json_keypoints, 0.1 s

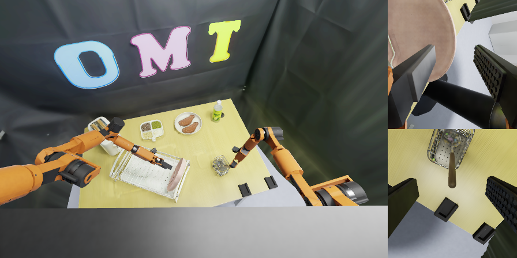R 493 -246 216, 8 10 -99, 78 -62 0, 72. L 438 123 270, -19 -74 -64, -37 -55 75, 44. Base. Camera 58 2 1168, 57 -2 -82, -1 -100 1
{"right": {"points": [482.6, -257.5, 335.3, 456.5, -216.8, 216.1, 528.8, -274.3, 216.5]}, "left": {"points": [461.1, 212.4, 346.7, 426.5, 105.4, 293.9, 450.2, 140.6, 245.9]}, "base": [0.0, 0.0, 0.000]}

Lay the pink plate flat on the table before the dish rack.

{"right": {"points": [482.6, -257.2, 328.5, 456.1, -216.8, 209.4, 528.4, -274.2, 209.6]}, "left": {"points": [452.3, 201.4, 327.9, 418.1, 95.2, 276.1, 437.3, 123.1, 234.2]}}
